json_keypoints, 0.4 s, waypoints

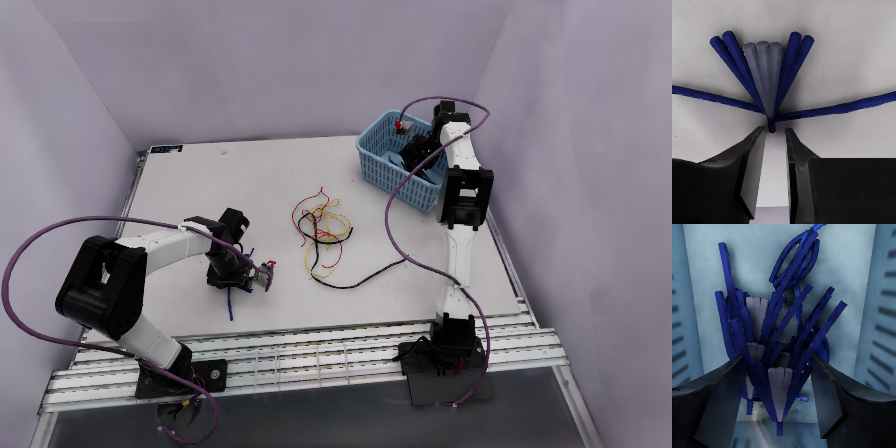R 551 -347 55, 35 41 -84, 74 -67 -1, 53. L 235 233 15, -1 1 -100, -99 14 1, 19. Camera -186 -46 864, 57 -4 -82, -8 -100 -1
{"right": {"points": [508.7, -396.1, 155.8, 523.9, -322.6, 55.3, 578.2, -371.5, 54.3]}, "left": {"points": [235.8, 232.1, 134.5, 215.5, 235.6, 14.7, 254.3, 230.2, 14.3]}}

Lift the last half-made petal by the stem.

{"right": {"points": [508.2, -397.5, 155.8, 519.4, -318.8, 56.0, 583.3, -377.0, 54.8]}, "left": {"points": [234.6, 231.3, 134.3, 224.5, 233.2, 14.3, 244.3, 230.3, 14.3]}}
